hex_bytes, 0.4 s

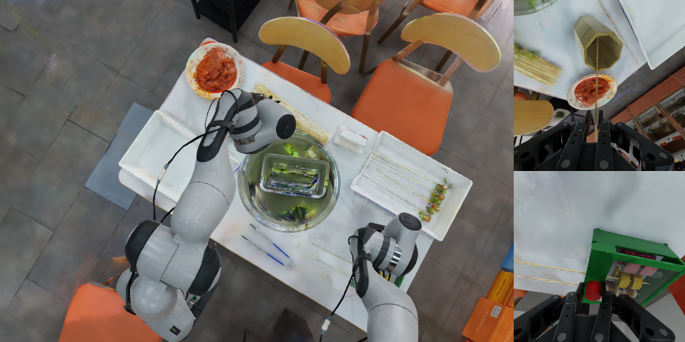R 397 1395 -167, -12 86 -49, 97 0 -23, 33. L -74 1233 432, -43 75 50, -90 -33 -28, 17. Camera 1475, 0 99 14, 100 0 0

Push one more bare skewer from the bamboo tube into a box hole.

800800800800800800A207FD807800800800800D13
